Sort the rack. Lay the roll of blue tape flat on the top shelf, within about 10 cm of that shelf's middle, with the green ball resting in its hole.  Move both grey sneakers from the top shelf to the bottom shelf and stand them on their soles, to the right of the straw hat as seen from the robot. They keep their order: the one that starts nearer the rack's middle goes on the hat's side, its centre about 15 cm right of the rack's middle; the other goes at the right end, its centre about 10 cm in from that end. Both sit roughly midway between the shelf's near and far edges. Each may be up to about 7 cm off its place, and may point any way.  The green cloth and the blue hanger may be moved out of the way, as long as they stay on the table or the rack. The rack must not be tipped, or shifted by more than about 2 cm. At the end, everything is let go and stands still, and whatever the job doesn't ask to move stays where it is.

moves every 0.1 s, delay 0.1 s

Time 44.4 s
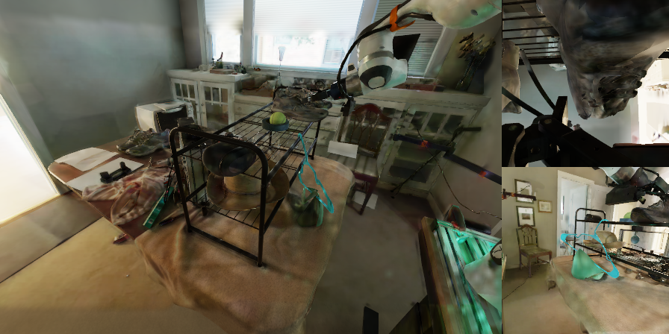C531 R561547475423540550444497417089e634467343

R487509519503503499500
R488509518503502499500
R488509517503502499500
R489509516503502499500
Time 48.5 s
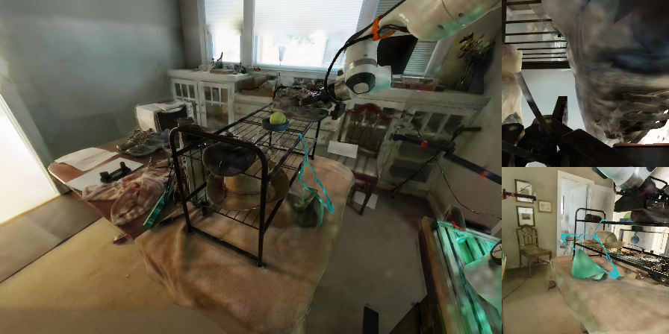C531 R556552481425539553442500418088e626472348

R500500500500500500460
R500500500500500500460
R500500500500500500460
R500500500500500500460
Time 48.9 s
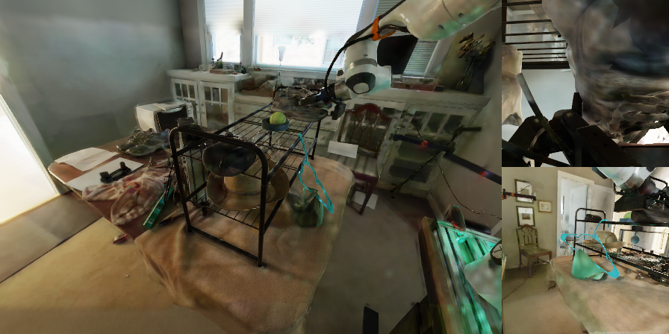C531 R556552481425539553442500418065e626472348

R500500500500500500460
R500500500500500500460
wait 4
R500488500
R500476500
R500464500
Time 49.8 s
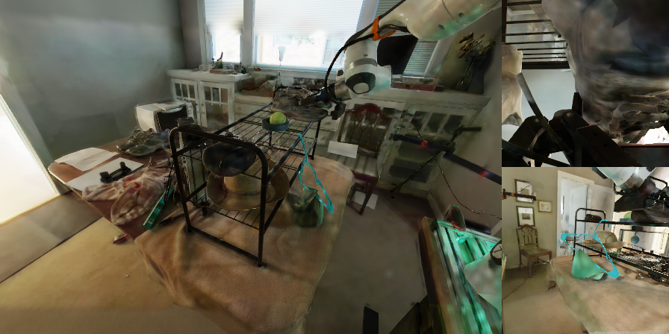C531 R556551481425539553442500418065e627472348

R499455500
R511459494
R524468488
R526480486
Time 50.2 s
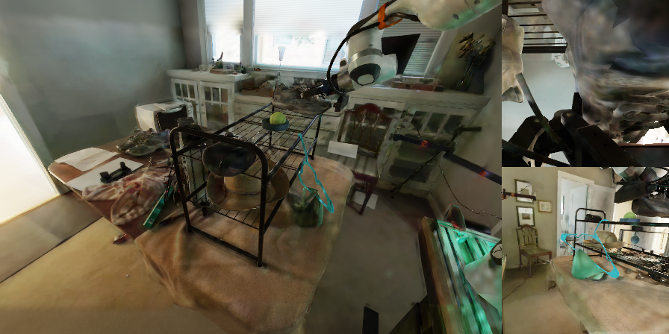C531 R557543480425540553442502418065e630469345

R533490480
R536495476
R539496473
R531494477
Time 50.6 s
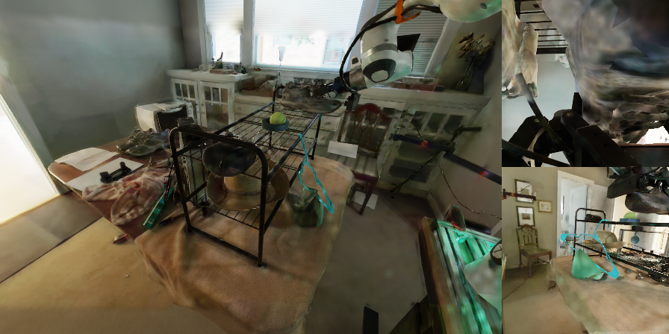C531 R569542475426540554441500419065e639464341

R532492476
R533492476
R538492474
R532491479
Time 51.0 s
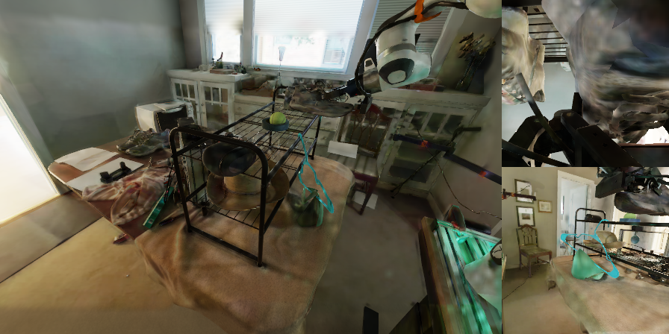C531 R577543470426541554441500419065e647461337

R534490479
R536490478
R540491477
R533490482
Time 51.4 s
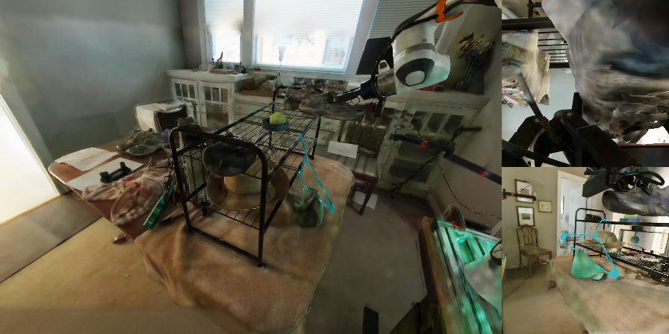C531 R587545463426541553442500419065e656459333

R535489481
R537489480
R541491478
R533490483
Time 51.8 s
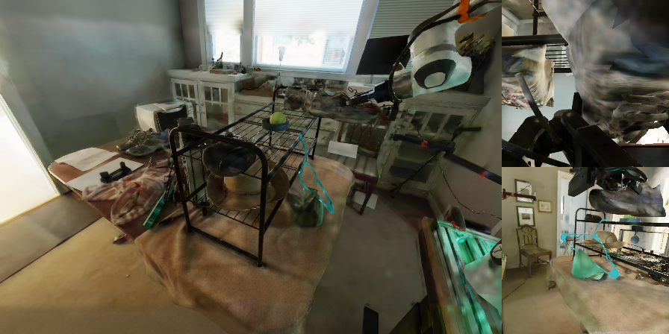C531 R598546457426542553442500419065e666458328

R533493482502500503490
R534498481502500503490
R532501483
R529510485
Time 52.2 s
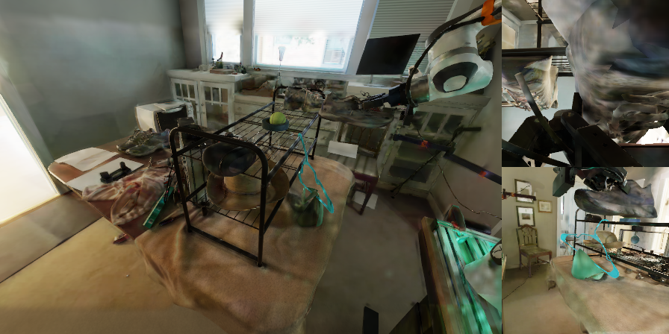C531 R608548450426541553442500419065e674459322

R525518487502500503490
R517515491502499503490
R509521496502500504490
R503525502502501504490
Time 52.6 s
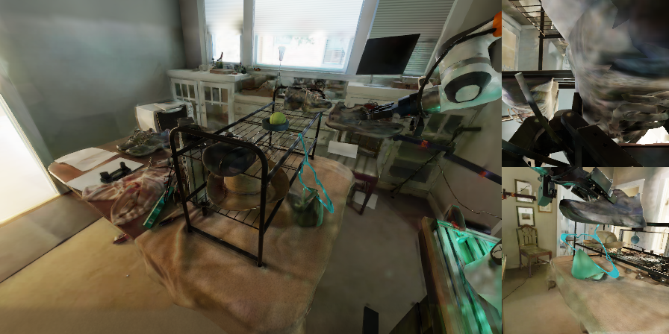C531 R614556445426542553442500418065e677459321

R500531506502501504490
R498538510502501503490
R496543513
R495543515
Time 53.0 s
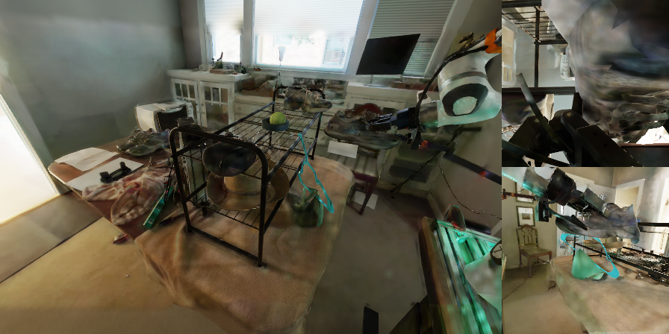C531 R613566442424538553442499418065e672459325

R496535517
R495529519
R494522522
R494516525503502501490
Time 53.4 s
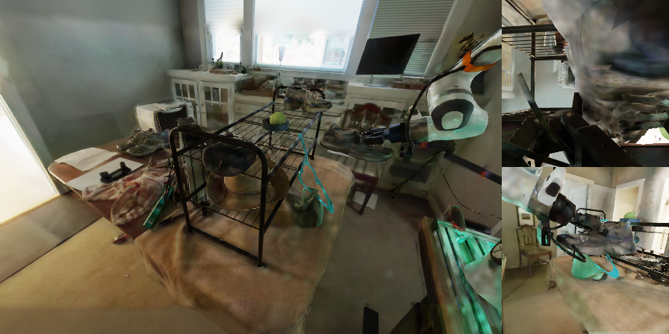C531 R611578441424539553442498418065e660460334

R495512526503502501490
R495509525503501501490
R496507523
R496505522
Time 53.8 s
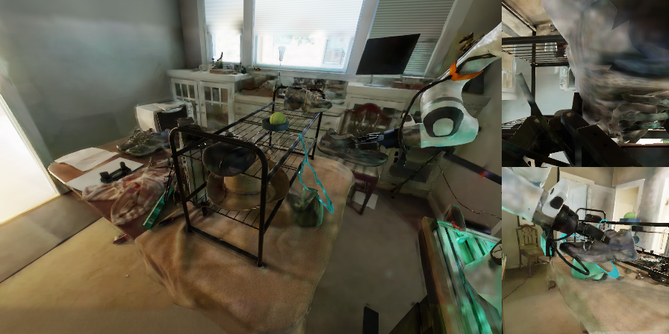C531 R609584442425539553442499419065e652462340

R496503521
R496502521503501501490
R496502521503501501490
R497500520503501502490
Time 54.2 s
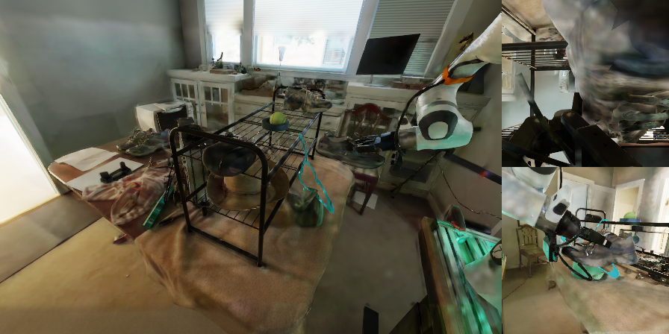C531 R608587443425539553442499419065e647463343

R499498519502501502490
R500495519502501502490
R501493519502501502490
R500492518503501502490
